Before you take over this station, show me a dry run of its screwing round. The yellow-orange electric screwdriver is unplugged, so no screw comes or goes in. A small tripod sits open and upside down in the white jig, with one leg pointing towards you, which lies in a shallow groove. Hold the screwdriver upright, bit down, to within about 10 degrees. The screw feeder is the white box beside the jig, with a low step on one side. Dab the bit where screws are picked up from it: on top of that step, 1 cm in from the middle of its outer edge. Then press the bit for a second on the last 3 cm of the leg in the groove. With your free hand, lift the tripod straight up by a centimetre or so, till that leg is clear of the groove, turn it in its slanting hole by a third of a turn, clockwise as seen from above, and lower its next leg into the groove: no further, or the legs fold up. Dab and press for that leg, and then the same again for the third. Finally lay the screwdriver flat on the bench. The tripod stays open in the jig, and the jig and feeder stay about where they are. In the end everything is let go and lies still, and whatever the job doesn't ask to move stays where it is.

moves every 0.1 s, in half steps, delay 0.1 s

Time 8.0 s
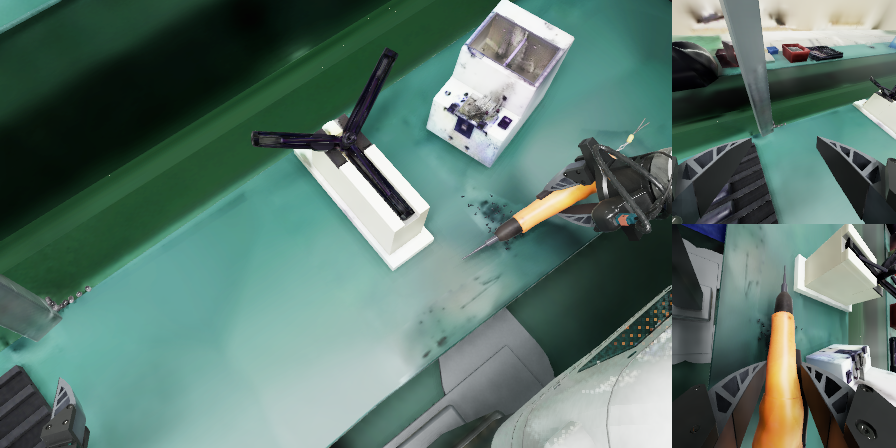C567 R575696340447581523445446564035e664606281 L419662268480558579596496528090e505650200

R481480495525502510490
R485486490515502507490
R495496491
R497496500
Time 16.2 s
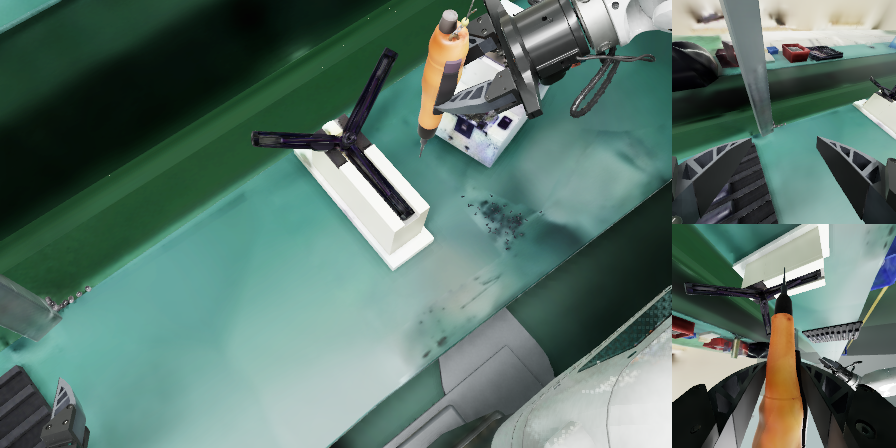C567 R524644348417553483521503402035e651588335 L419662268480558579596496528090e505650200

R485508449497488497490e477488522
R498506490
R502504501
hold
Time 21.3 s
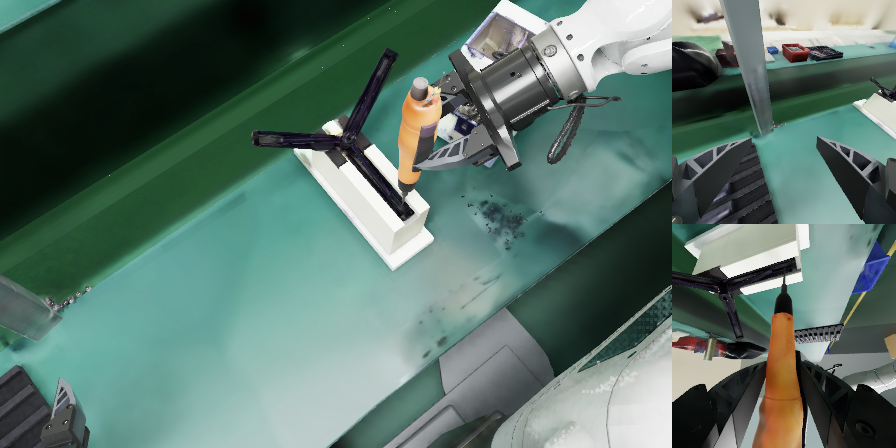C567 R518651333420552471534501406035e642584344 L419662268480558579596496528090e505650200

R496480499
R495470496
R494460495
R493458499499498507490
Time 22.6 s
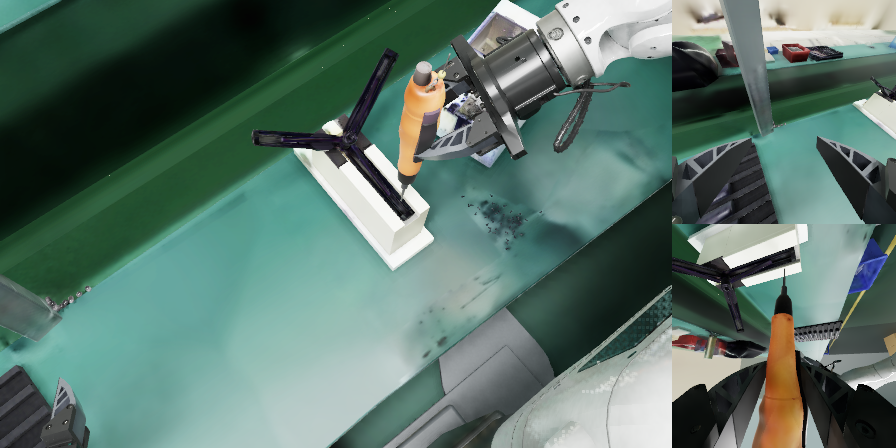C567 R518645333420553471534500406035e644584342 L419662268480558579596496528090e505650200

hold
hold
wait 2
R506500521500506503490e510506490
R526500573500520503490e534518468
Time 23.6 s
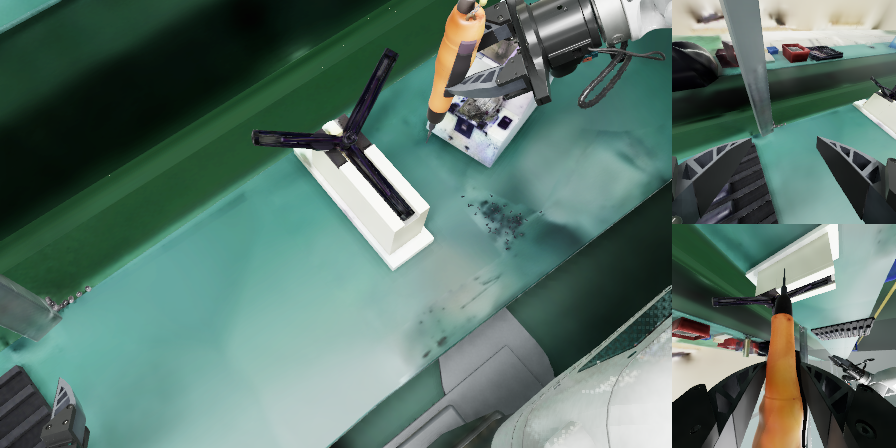C567 R529645355414550489514502401035e654589331 L419662268480558579596496528090e505650200

R591514582498532499490e529520439
R542508531498512499490e512508473
R511504506
hold
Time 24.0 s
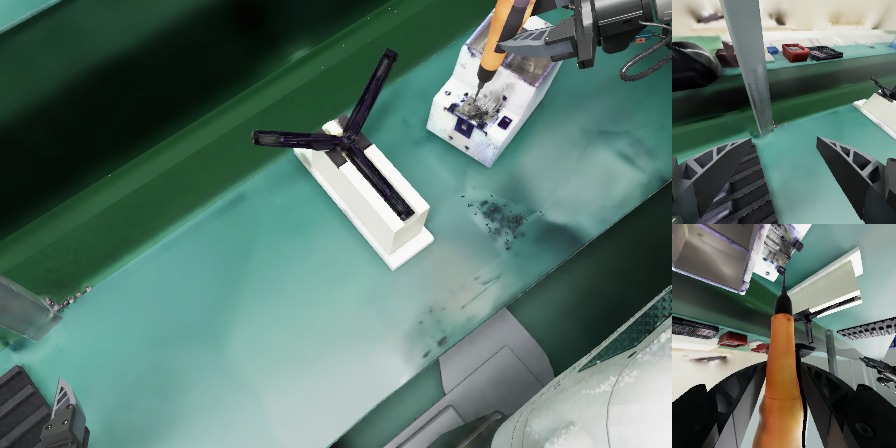C567 R546647374414551508491501400035e661594319 L419662268480558579596496528090e505650200

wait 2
L502500504e499500502
L506500518501504498500e498502506
L511500537504508498500e493504512
L517498558505510497500e489506520
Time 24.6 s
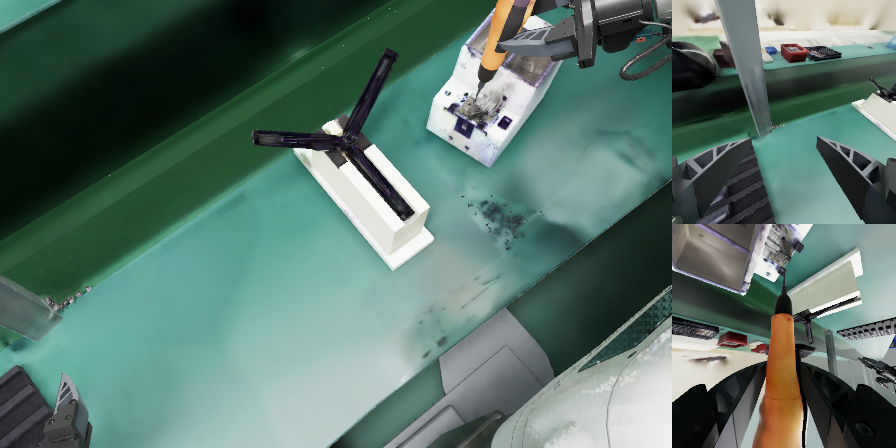C567 R547647374414551508492501400035e661594319 L419662269481557580596496527090e505650200

L525494574507514498500e486508527
L532492591508518496500e482508535
L541490605508520496500e480508540
L552484617510524498500e476508545
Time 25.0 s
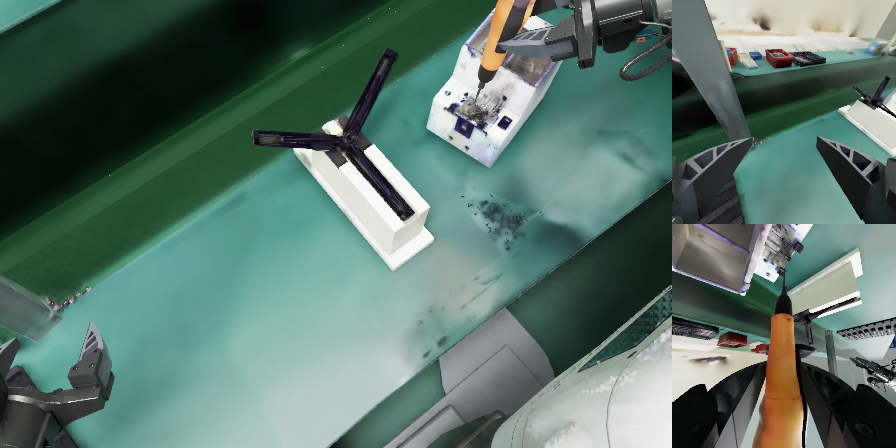C567 R547647374414551508492501400035e661594319 L426661286492554584599492515090e501651206

L563476626510528498500e474506551
L572470633510530498500e470504556
L585464636510534500500e468500562
L596460635509536502500e468498564
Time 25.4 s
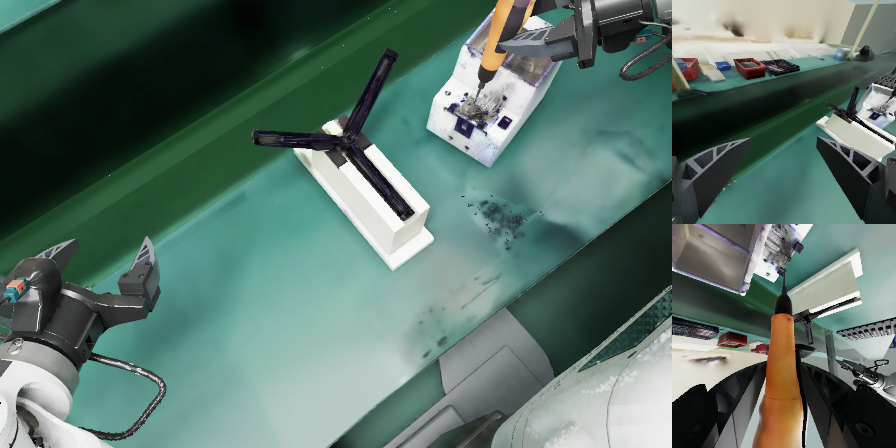C567 R547647374414551508492501400035e661594319 L439657312510549587599490494090e496652216

L606456633506538505500e466494567
L617452626504538508500e464488569
L626452618504540511500e463484571
L633454606503542515500e465480572
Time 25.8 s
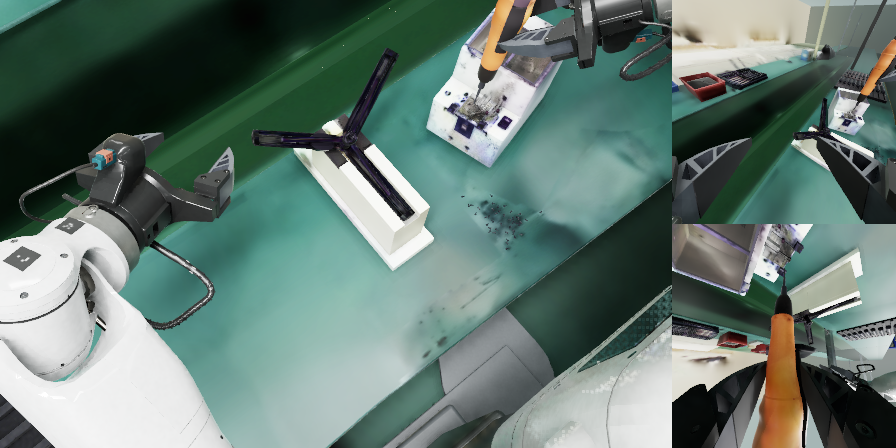C567 R547647374414551508492501400035e661594319 L459650334529547583595493471090e490651228

L639460593500542518500e465474572
L640466578498540522500e465468572
L639476564495540525500e466464570
L633486549494538529500e467460569
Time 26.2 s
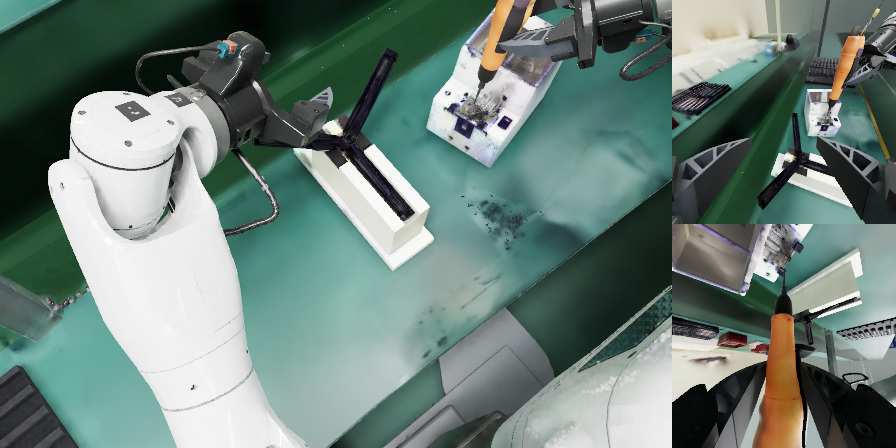C567 R547647374414551508492501400035e661594319 L491643355548553570580504441090e482645243

L623498536495536532500e470456566
L610512523494534536500e472452563
L595524513492532538500e473448561
L579532505493530541500e474446557
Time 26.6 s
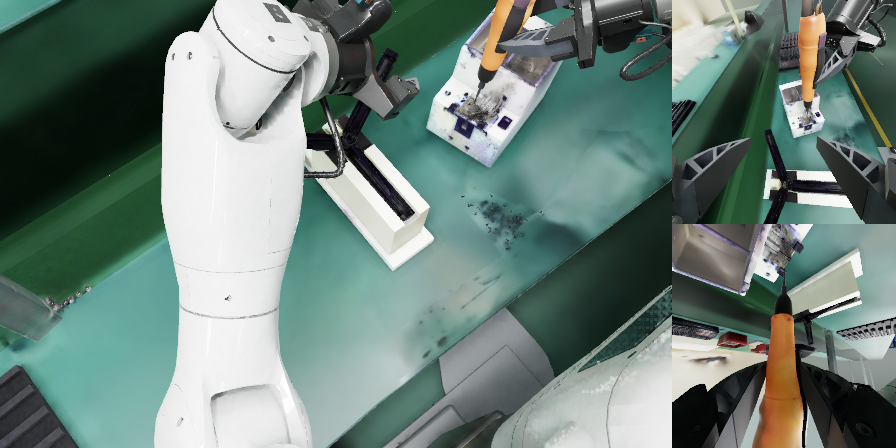C567 R547647374414551508492501400035e661594319 L516645360550568553560517422090e476636256

L558542498491526542500e477444554
L539548493492524545500e481442549
L519552492492520545500e482442544
L502554491493518543500e483442540
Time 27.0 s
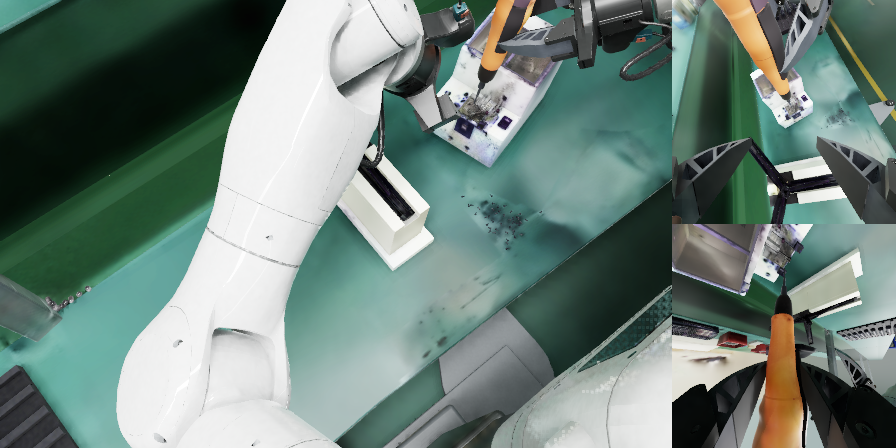C567 R547647374414551508492501400035e661594319 L527655359536584540538526411090e472626265

L482552490493516543500e485444534
L469550490493512543500e488446531
L458544491494510542500e490448528
L449538492497508539500e489450522
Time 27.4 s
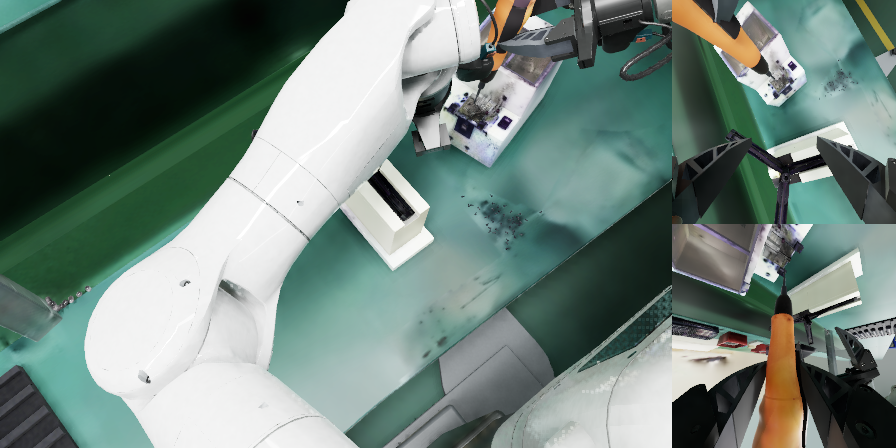C567 R547647374414551508492501400035e661594319 L524667356513594532520529406090e469615272

L444530496497506536500e492454519
L443524497496506533500e495458516
L444518499497504529500e496464512
L450512498498502524500e495470509
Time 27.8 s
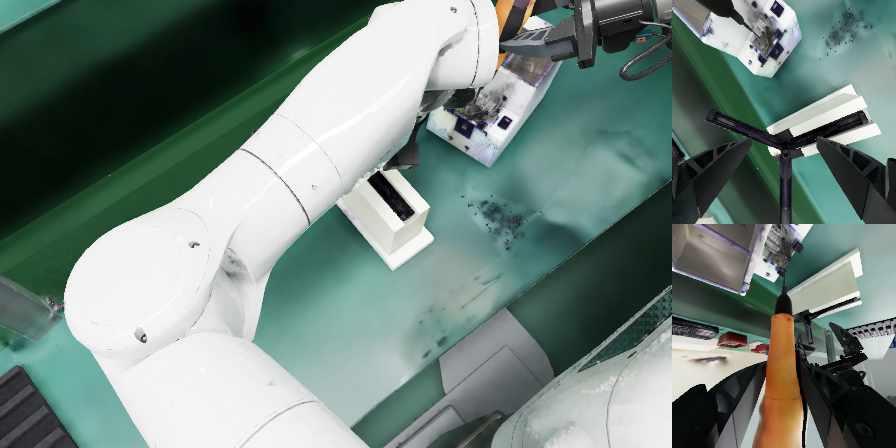C567 R547647374414551508492501400035e661594319 L513674355491595529509529405090e468607276

L459508500500502518500e496476507
L469504500500502513500e498482506
L480502499499500507500e499488504
L489500501e500494503
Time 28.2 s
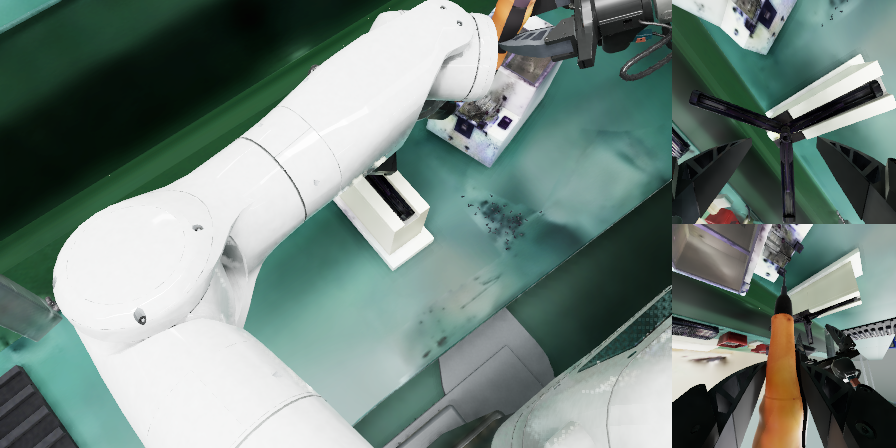C567 R547647374414551508492501400035e661594319 L506676354480594528504529404090e467602277

L496498502
hold
hold
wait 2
L496510502499500502479
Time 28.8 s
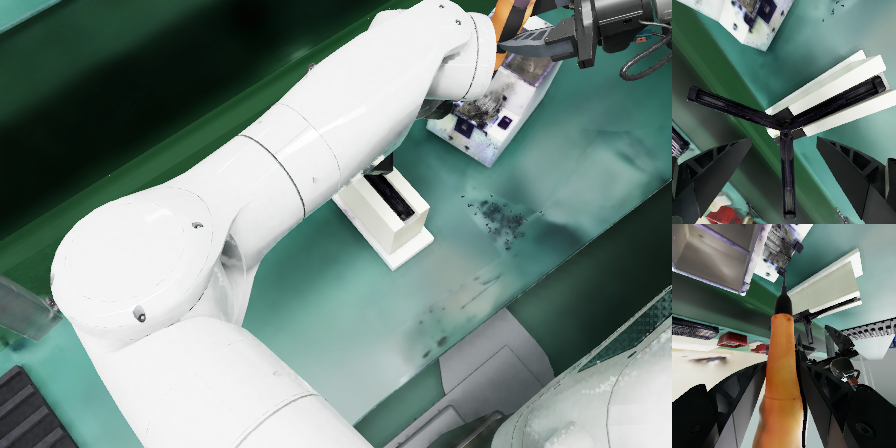C567 R547647374414551508492501400035e661594319 L505676354480594528504529404090e467602277

L495520503499498504479
L499516502499500502488
L502518501499500502476
L497520503499500502477
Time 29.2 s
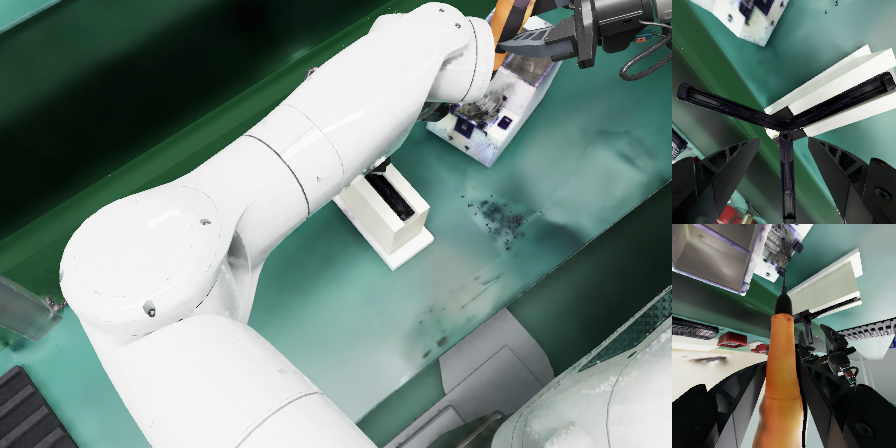C567 R547647374414551508492501400035e661594319 L504678355478594527504529404064e468603278

L500518503499500502488
L500516503500500500492
L500516503500502500493
L499516502e503498503
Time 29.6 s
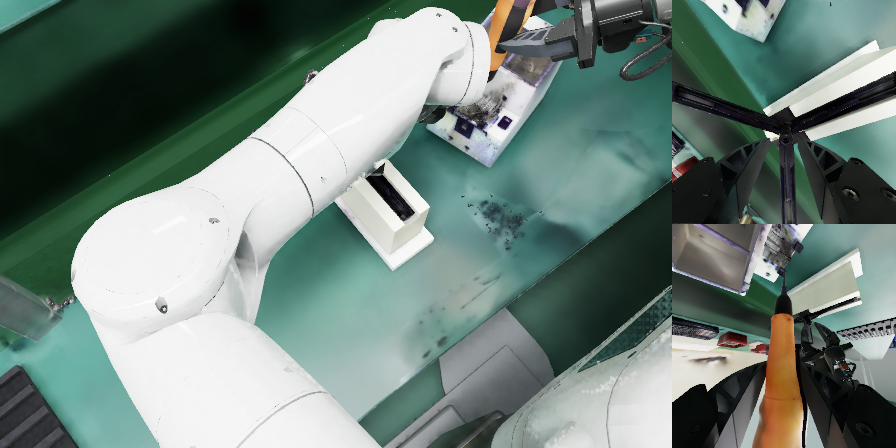C567 R547647374414551508492501400035e661594319 L503681356477593527505529404042e469604278

L499514502500500500493e503498503
L497510503500500500494
L499512504
L502512501
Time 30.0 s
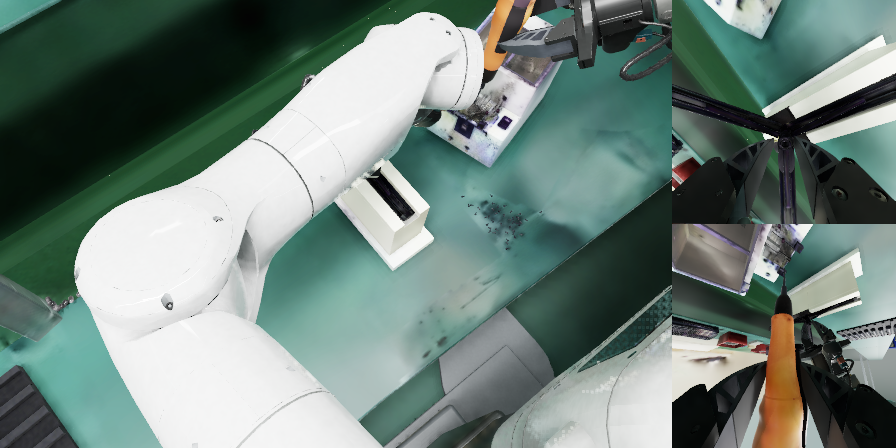C567 R547647374414551508492501400035e661594319 L502684357477593527505529404035e470604278

L503510500500502500495
L503508500500502500495
L503506500498500499467
L503504500500500500469
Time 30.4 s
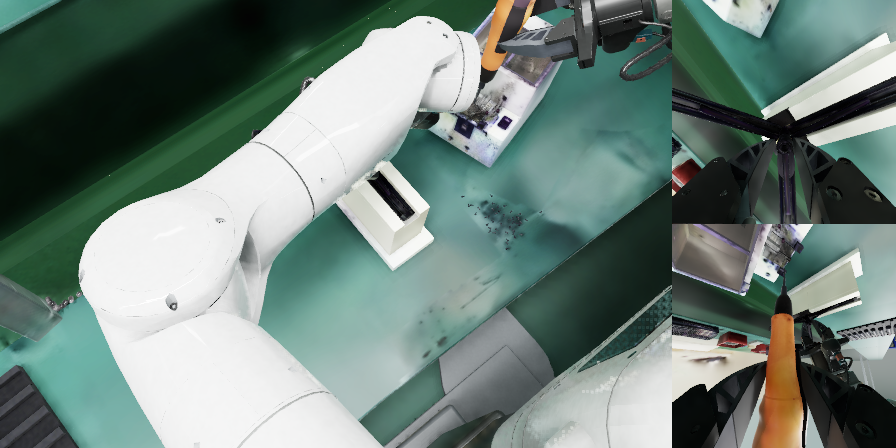C567 R547647374414551508492501400035e661594319 L502685357477593527504529404023e470605278

L506502499500502500484
L506502499500502500488
L506502499498502499488
L506502499498502499488
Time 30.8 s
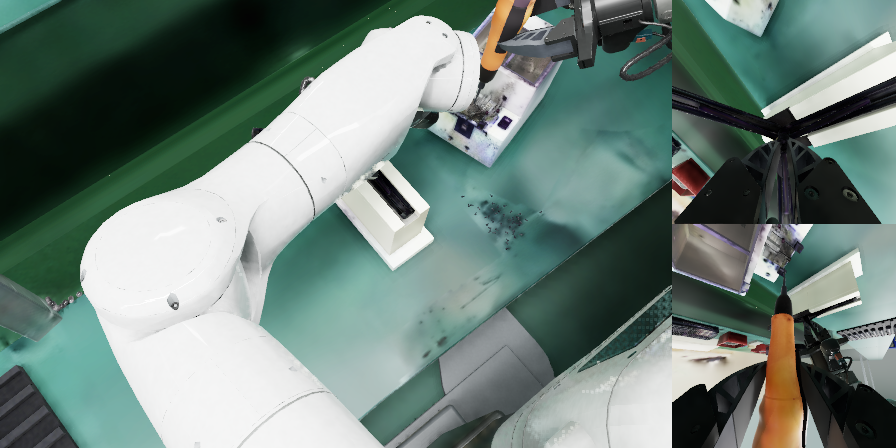C567 R547647374414551508492501400035e661594319 L502685357477593527504529404013e470605278

L505494497
L508486494501500498490
L508480494
L505478497503500497490
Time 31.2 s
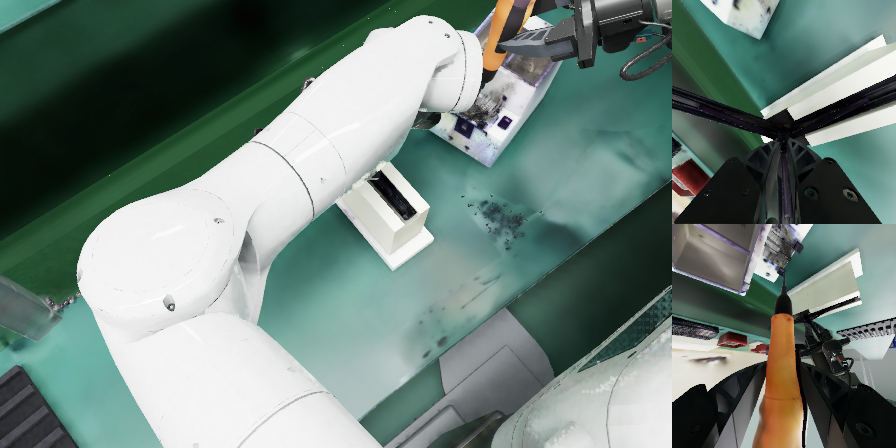C567 R547647374414551508492501400035e661594319 L503684356477594527504529404013e470604278

L501484498494538508490
L497492500484574520490
L494494501480586528490
L494494501482586529490
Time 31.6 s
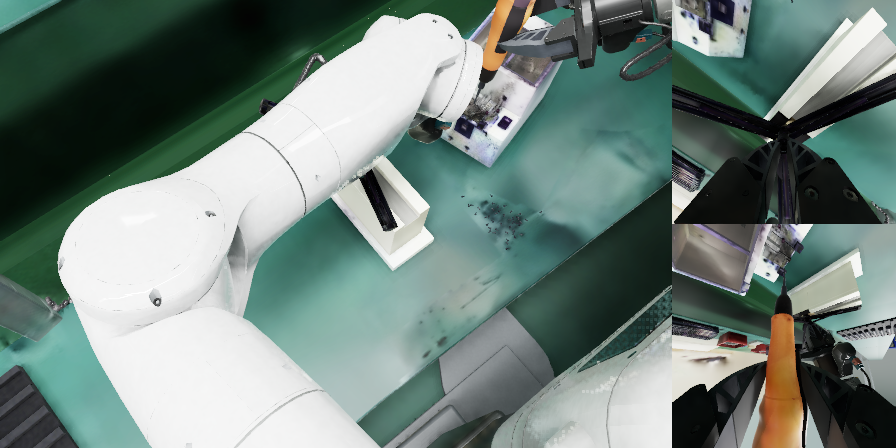C567 R547647374414551508492501400035e661594319 L504682356480594528467520408013e468599279

L493494502482584529490
L495494503483584527490e507446516
L495494503483586527490e510446516
L493494502482586529490
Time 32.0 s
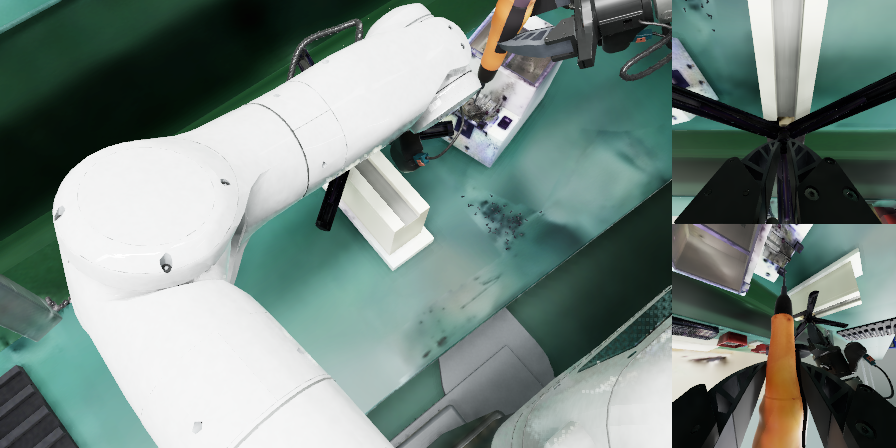C567 R547647374414551508492501400035e661594319 L504682355480594527416498446013e469590282

L493494505483586527490
L495494506483586527490
L496492505483584527490
L499492504483586527490
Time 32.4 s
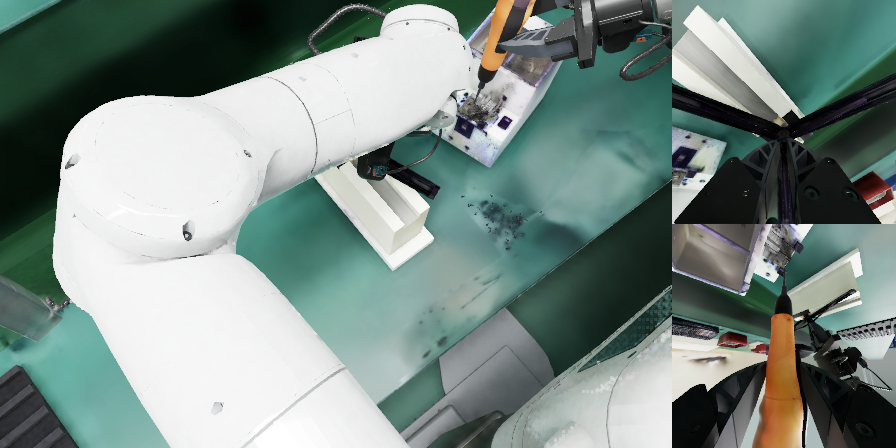C567 R547647374414551508492501400035e661594319 L503682355479594527404476510013e472582284

L499494504490548515490
L499494504499510504490e509484505
L499496504e506488502
L499496504
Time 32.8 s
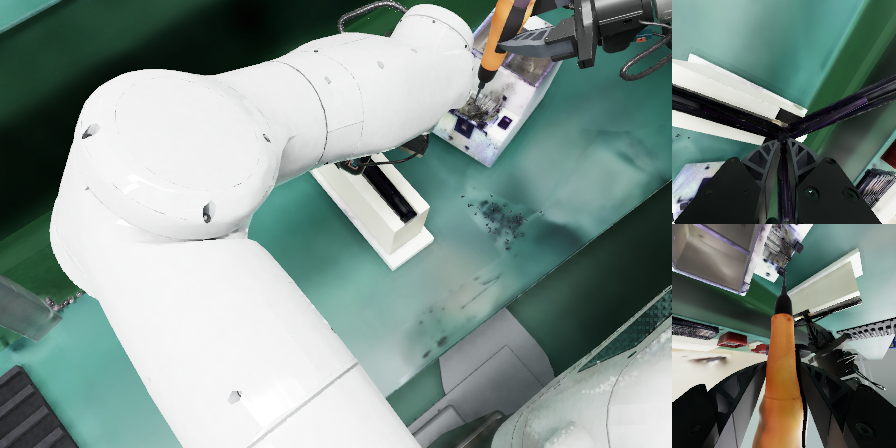C567 R547647374414551508492501400035e661594319 L503682355479594528413469539013e474578285

L500496503
L499496502
L499496502
hold
hold
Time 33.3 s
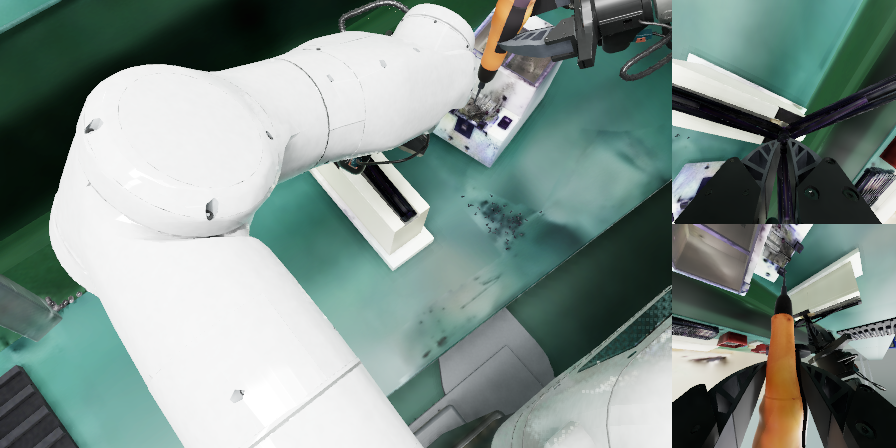C567 R547647374414551508492501400035e661594319 L503682355479594528413468539013e474578285

hold
L500504503
L502510504
L502514504
L503516500e520490511
L501516498e521484512
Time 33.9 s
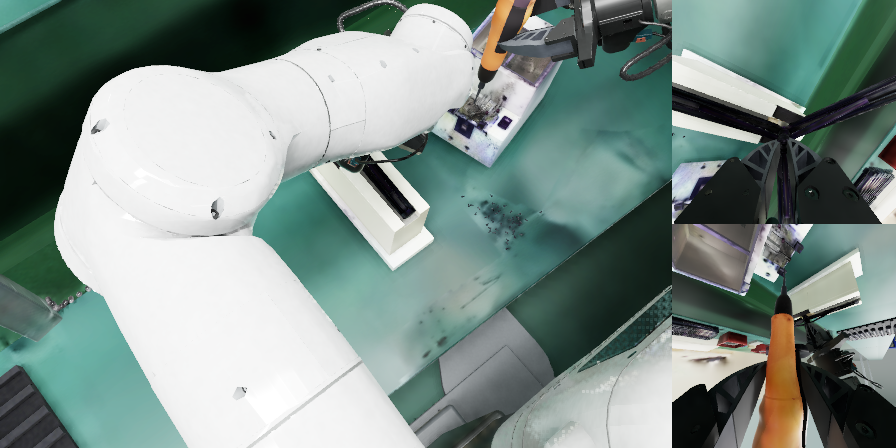C567 R547647374414551508492501400035e661594319 L503683356479593528413468538013e475578286

L497510503
L497508503500500500526
L499508502500498500526
L501508496497500500519
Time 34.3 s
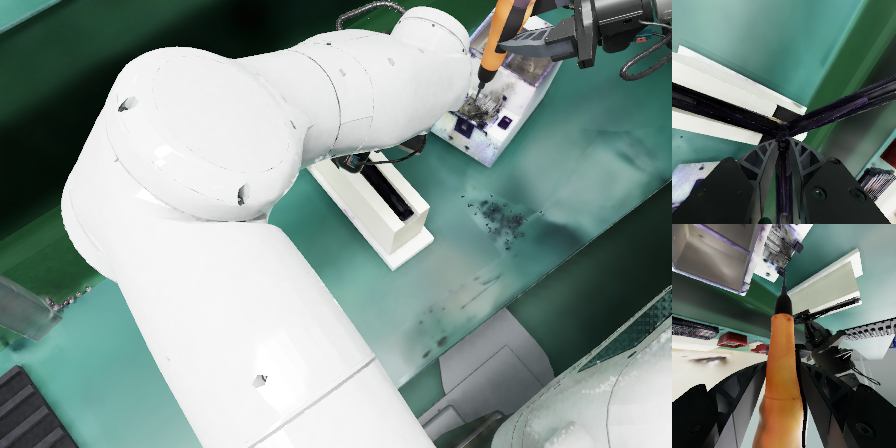C567 R547647374414551508492501400035e661594319 L503684357479593529413468538027e477576287

L502506494
L501506496
L501506496
L501504496
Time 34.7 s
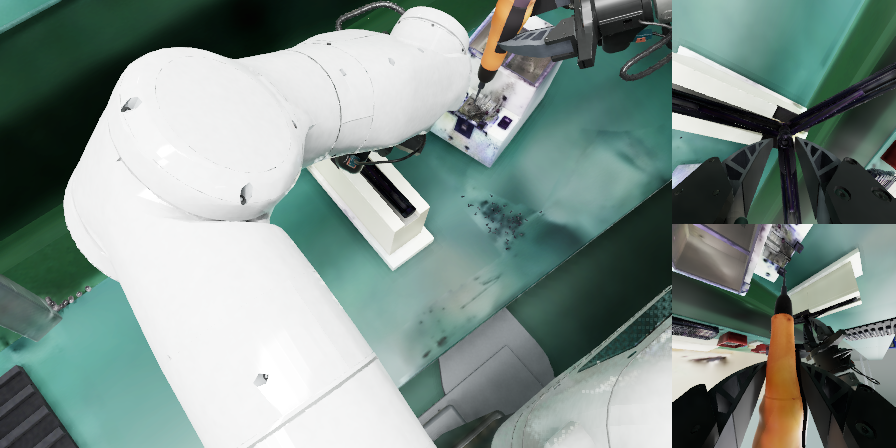C567 R547648374414551508492501400035e661594319 L503684357479594528413469538037e477576287

R500508500 L504494495
R500518500 L505486494
R500524500 L503478497
R501524498 L500476497e508466499
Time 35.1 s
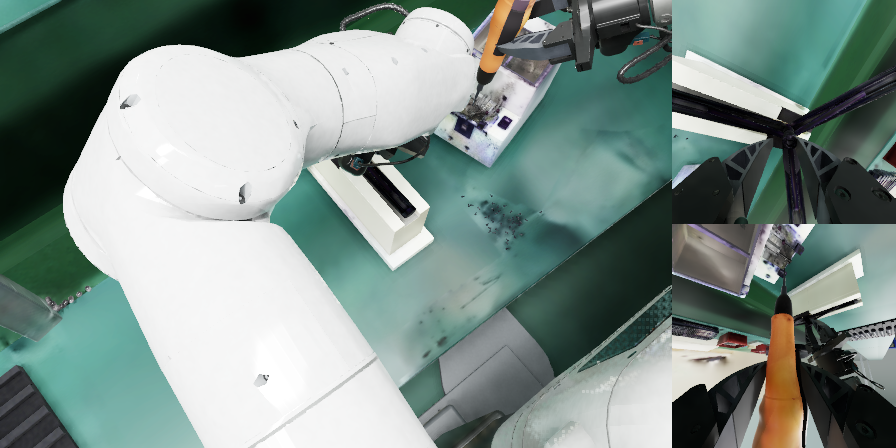C567 R546649374414551508492501400035e660594320 L504683356479594527413469539037e477575287

R501520498 L498476496e507462498
R501520498 L498474499503500500500
R500518500 L494476498507500495500
R500518500 L488478498508498494500
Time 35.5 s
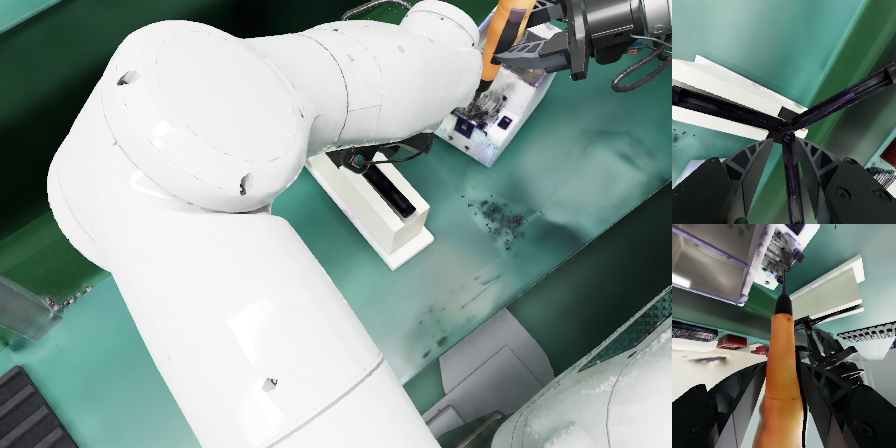C567 R547653373414551508492501400035e660593321 L504680354480594528413470539037e477570286

R502512501 L484480497506498492500e476476478
R504510501 L484482497508500491500e473478476
R507510501 L476484498510500490500
R507510501 L476486498509498489500
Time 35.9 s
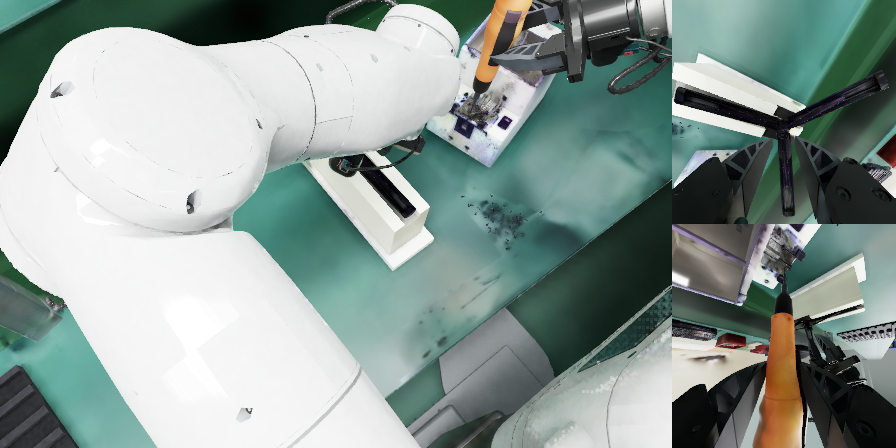C567 R546654373414550507492501400035e659593322 L503677354485593532411473537037e473567282

R507510501 L477486497508498491500
R507510501 L478486498508500491500
R507510501 L484490497505500494500
R506506499 L484490500505498494500
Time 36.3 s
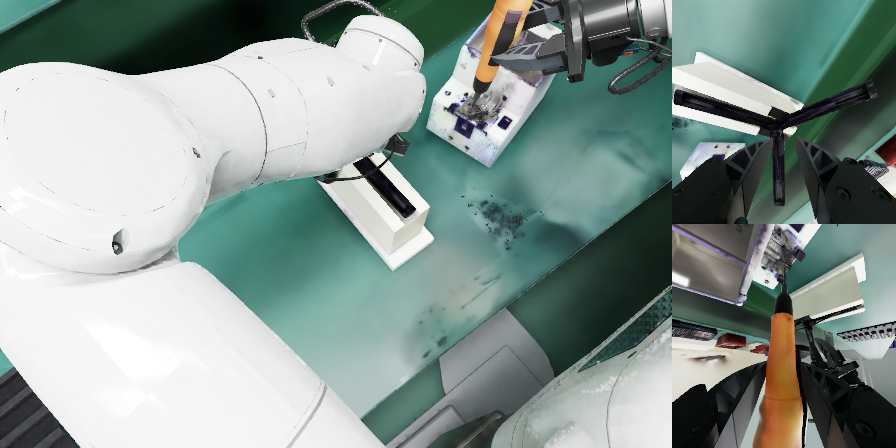C567 R546654373414550508492501400035e659593322 L499674353492592538410478536037e466566276

R506502499 L487490500506500492500
R504498501 L483490499508498494500
R503494500 L486492499507498495500
R501490498 L488492498505500494500
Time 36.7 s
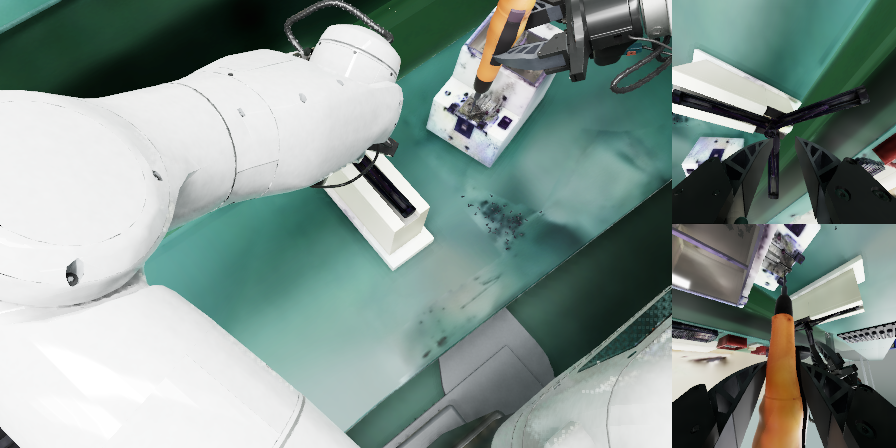C567 R547654374414551508491501400035e660593321 L497673352496591541408480535037e462565272

R498488499 L487490500505500494500
R496484499 L487492500504498495500
R494482498 L489492501504498495500
R493482499 L490492500
